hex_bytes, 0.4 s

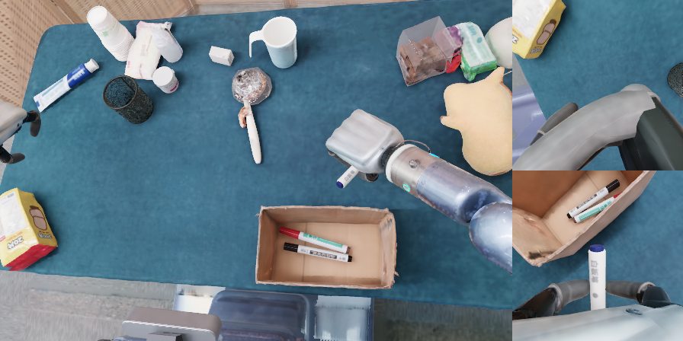R 51 676 200, -9 96 -25, -73 11 68, 15, tips -10 101 110, -31 117 141, -34 76 91, -46 75 79, -60 76 58. L -570 619 267, -4 100 -9, 35 10 93, 39, tips 3 93 118, 20 133 140, 25 79 87, 42 76 78, 55 79 64. Camera 859, -18 94 29, 98 18 0

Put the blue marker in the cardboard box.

9B666A7F38088537B3FFF800800800800800800800800800800800800800800800800800800800800800931800800800800800800800800800800800800800800800
